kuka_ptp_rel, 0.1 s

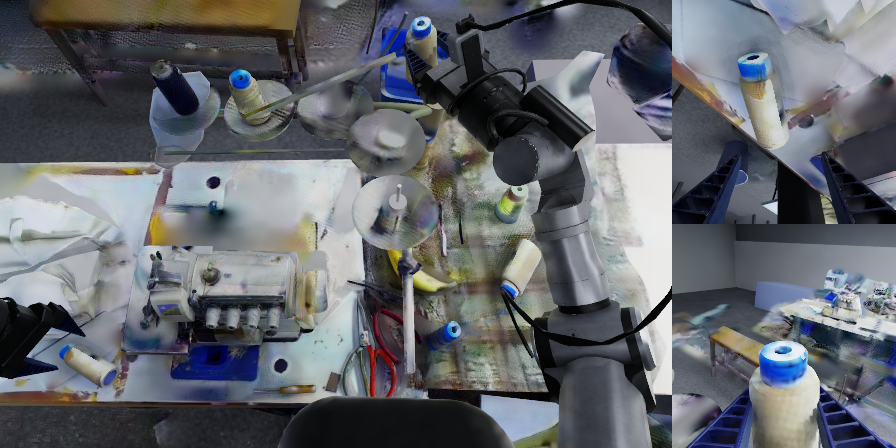R joints -58 -31 11 -70 -69 31 -125, 703 -104 362, 83 55 -4, 55 -83 12, 47. L joints -18 94 -37 -65 118 80 61, 221 541 104, -12 -23 -97, 84 -55 3, 70. Camera 150 -1 938, 36 5 -93, 2 -100 -4

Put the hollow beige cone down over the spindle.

R: PTP_REL {A1 0.22, A2 1.81, A3 0.88, A4 0.34, A5 -1.07, A6 -2.32, A7 -3.17}
R: GRIP(1.0)
L: PTP_REL {A1 0.77, A2 -0.83, A3 -0.24, A4 1.01, A5 1.01, A6 -0.48, A7 -1.19}
L: GRIP(71.4)
